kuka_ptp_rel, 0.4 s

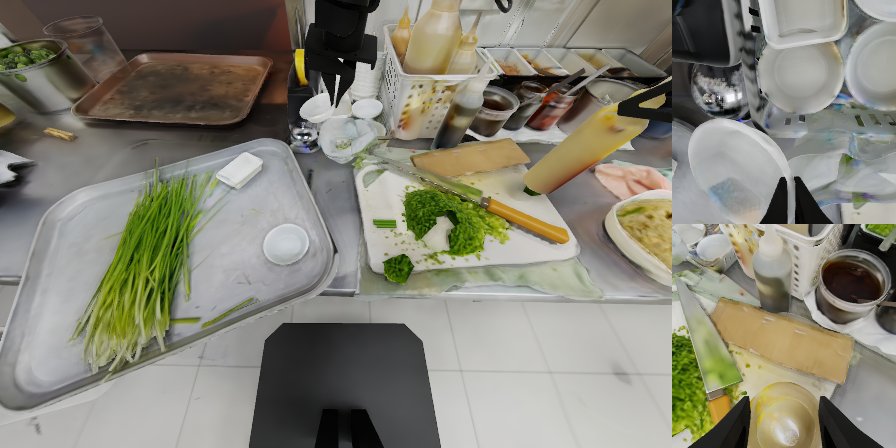R joints -86 93 77 -121 -97 5 50, 472 -334 195, 61 43 -67, 56 -83 -2, 38. L joints 104 -9 -106 85 115 69 -72, 606 31 121, 10 13 -99, -7 -99 -13, 4. Torso joints 120. Base. Camera 218 27 340, 50 0 -86, 0 -100 0

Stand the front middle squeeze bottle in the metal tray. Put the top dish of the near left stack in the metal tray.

R: PTP_REL {A1 -0.49, A2 -3.42, A3 -0.57, A4 -5.43, A5 -0.71, A6 -3.66, A7 0.25}
R: GRIP(20.0)
L: PTP_REL {A1 1.62, A2 -5.21, A3 -1.59, A4 13.39, A5 -1.66, A6 -0.72, A7 2.17}
L: GRIP(0.0)
